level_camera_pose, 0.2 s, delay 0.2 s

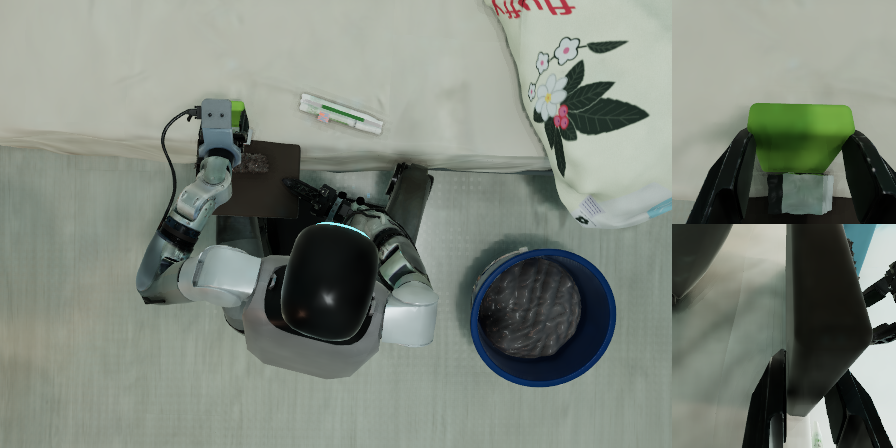R -104 1454 35, -88 4 47, 0 -100 8, 20. L -208 1367 162, 3 62 79, 100 1 -5, 50. Camera 1895, -1 100 -3, 100 1 0
R474863259412504547500400508020 L448842290503562579600501495050

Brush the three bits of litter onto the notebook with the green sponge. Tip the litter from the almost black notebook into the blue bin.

R474863259412504547500400508000 L448842279504562578600501494010
